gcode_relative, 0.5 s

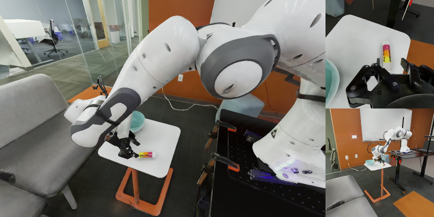R 547 135 67, -56 -28 -78, -45 89 0, 63. Camera 318 419 608, 28 -74 -61, -92 -39 5

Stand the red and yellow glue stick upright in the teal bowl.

G91 G1 X-14.8 Y-7.6 Z-32.4 A0.1 B0.3 C0.5 S61.9
